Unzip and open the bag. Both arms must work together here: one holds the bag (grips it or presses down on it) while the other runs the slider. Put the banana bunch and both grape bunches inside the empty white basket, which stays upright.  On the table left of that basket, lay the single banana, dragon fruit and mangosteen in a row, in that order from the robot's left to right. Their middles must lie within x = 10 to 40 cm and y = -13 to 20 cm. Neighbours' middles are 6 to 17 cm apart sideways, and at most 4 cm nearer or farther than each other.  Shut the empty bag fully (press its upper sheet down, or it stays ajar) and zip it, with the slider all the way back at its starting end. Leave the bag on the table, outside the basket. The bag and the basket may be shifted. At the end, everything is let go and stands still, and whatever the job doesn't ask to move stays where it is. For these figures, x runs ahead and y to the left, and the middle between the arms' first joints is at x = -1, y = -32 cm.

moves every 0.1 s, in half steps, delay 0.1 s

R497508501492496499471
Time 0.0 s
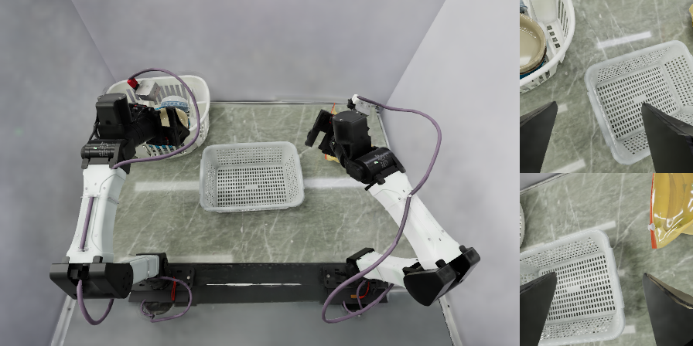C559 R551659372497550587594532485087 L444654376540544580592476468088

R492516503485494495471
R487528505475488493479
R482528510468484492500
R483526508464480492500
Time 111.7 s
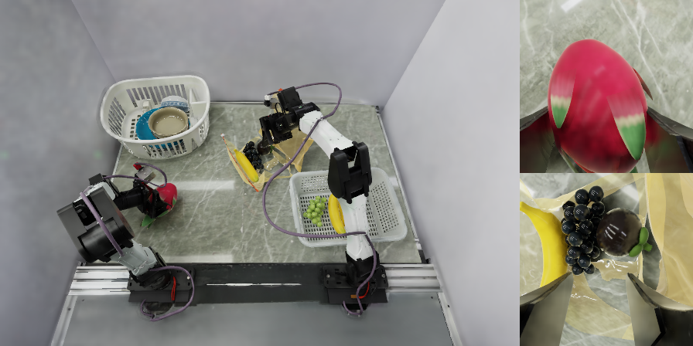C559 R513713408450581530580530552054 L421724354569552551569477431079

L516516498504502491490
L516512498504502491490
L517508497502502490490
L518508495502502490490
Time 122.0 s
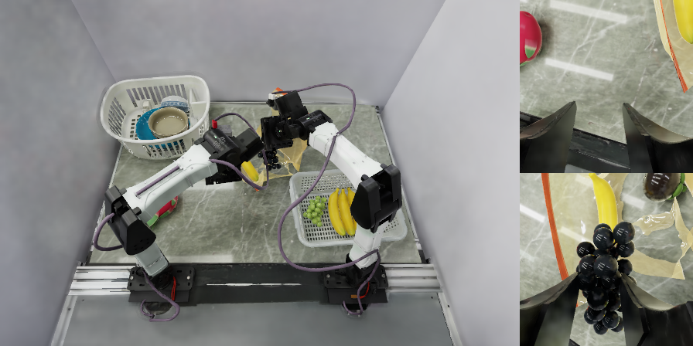C559 R513689382454578542587531538040 L473683352476584549596515523049

R550474463505512502490 L512502512503496497500
R558482460503512499490 L524504524504494495500
R572496447499514497490 L537504534508490493500
R559496461499512497490 L533500533509490491500
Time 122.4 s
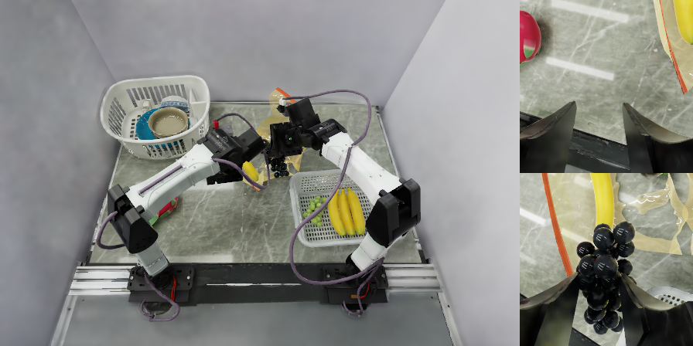C559 R518686376454577545588531536040 L474684353475584548596516523049

R564496461497512497490 L543496541513486486500
R571502460496512494490 L553496553516482483500
R584512450493512490490 L569496566518478480500
R572512458493510490490 L556500556516482483500
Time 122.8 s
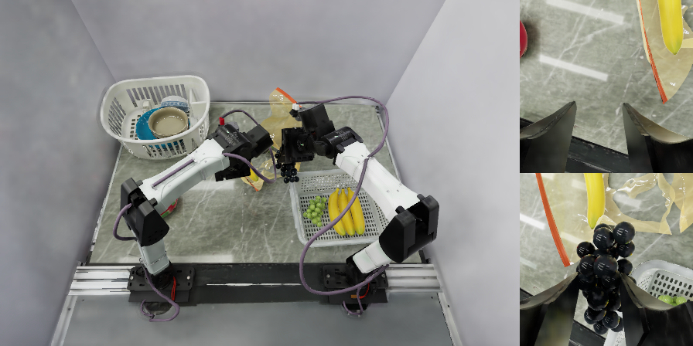C559 R527683369457577547590531531040 L480686358475584548595512529049

R574506463496508489490 L555504558518480484500
R579512466498508486490 L556504560519478482500
R594520461496508480490 L567502574523476478500
R578520467495504482490 L553502561521480483500
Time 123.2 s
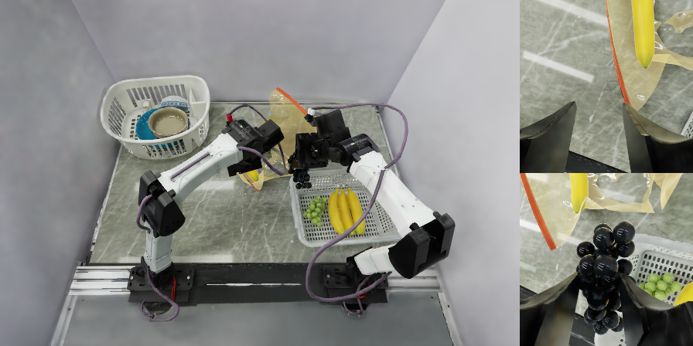C559 R537682364461578549592529526040 L489689365476583549593505537049

R579516470497504483490 L543518559517482488500
R585520473495502482490 L537526563514484493500
R598526468494504480490 L541536574511484494500
R578520474495502482490 L528530563511486496500
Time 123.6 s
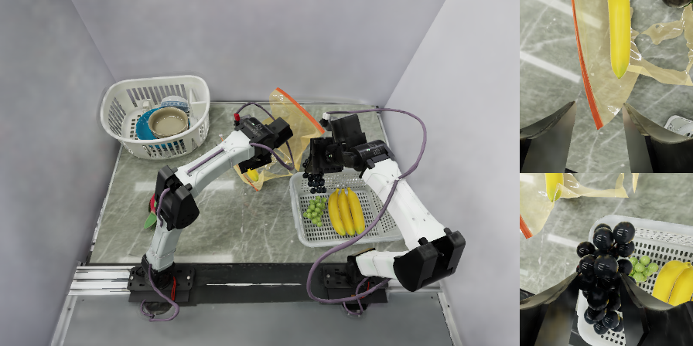C559 R550682360469580551595523521040 L497695373476583550590500543049

R575520470494500484490 L515540555506490501500
R579520470495500482490 L505546548505492504500
R594524466493502481490 L508554554502494505500
R575522470494500484490 L508544550503496503500
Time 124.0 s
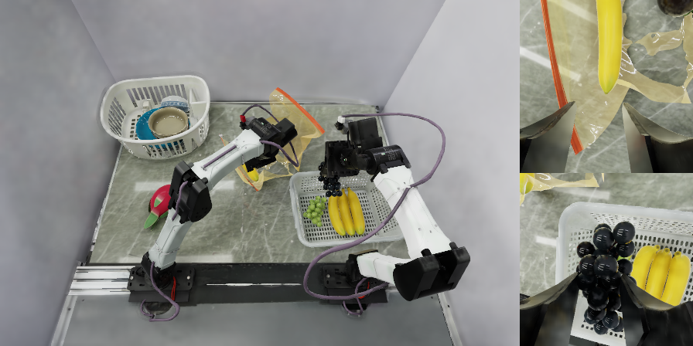C559 R560682358476581553597518517040 L499703377472584547589504546049

R571520469493498486490 L505546546502498505500
R572522467491496485490 L502540540502500505500
R586524464491498485490 L504538544503500503500
R567522469492496488490 L503528537
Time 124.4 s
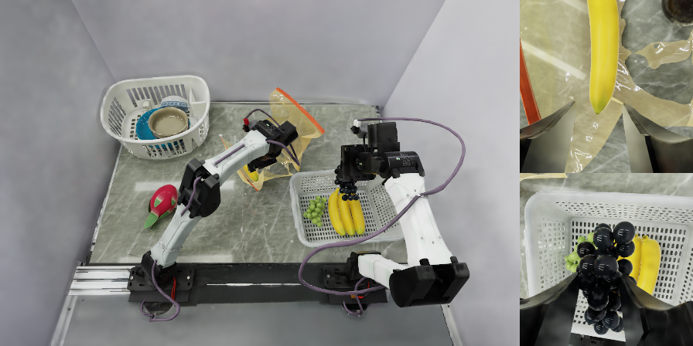C559 R575682354485583554599510511040 L500714382468584543588509547049

R562528469492494488490 L500516529
R562534469492494488490 L499496522
R577540467491498487490 L503486519507502499500
R561534473492496490490 L503486519507502499500
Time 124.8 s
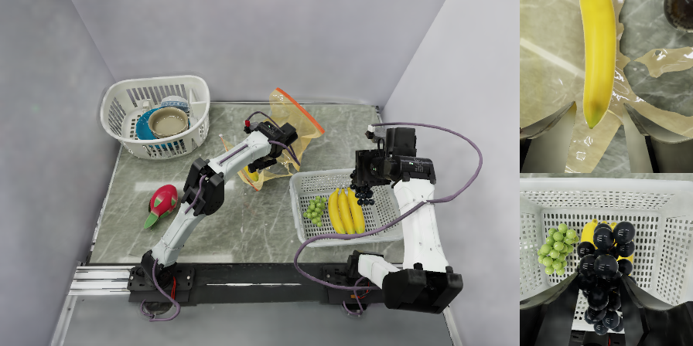C559 R584684351491584554600505509040 L500717384467584542587511548049

R549546478494492493490 L503486519507502499500
R543564482495490498490 L500490515506500501500
R545576483496490498490 L497496512
R544582496499490497490 L497498507
